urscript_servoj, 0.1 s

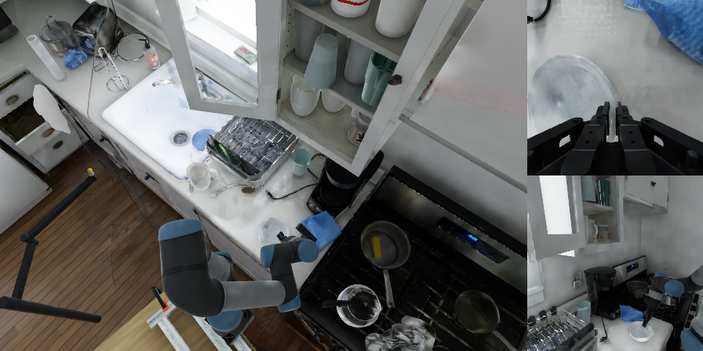R joints -218 -96 144 -128 -66 -38, 366 13 58, 13 41 -90, 0 -91 -42, 6. Camera 3 -178 1457, 35 29 -89, 64 -76 0
servoj([-3.8010, -1.6792, 2.5074, -2.2389, -1.1512, -0.6692])
rq_move(237)

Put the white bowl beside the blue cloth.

servoj([-3.8116, -1.6748, 2.5007, -2.2325, -1.1556, -0.6807])
rq_move(255)
